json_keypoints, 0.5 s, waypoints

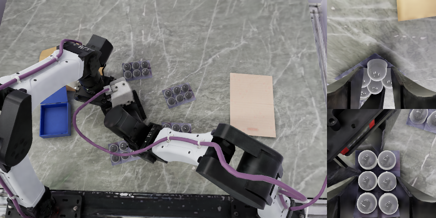R 291 115 31, 75 41 -52, 48 -88 1, 50. L 314 150 28, -2 0 -100, 97 -24 -2, 37. Camera 15 -10 833, 33 0 -94, 3 -100 1
{"right": {"points": [199.9, 66.7, 93.0, 273.8, 146.1, 30.8, 307.3, 84.7, 31.5]}, "left": {"points": [315.9, 150.6, 148.4, 341.4, 143.7, 27.9, 286.3, 157.2, 28.8]}}

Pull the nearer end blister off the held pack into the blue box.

{"right": {"points": [200.1, 67.0, 93.4, 275.2, 144.1, 31.2, 306.2, 87.3, 31.9]}, "left": {"points": [316.0, 150.4, 147.2, 335.3, 145.3, 27.0, 294.3, 155.8, 27.4]}}
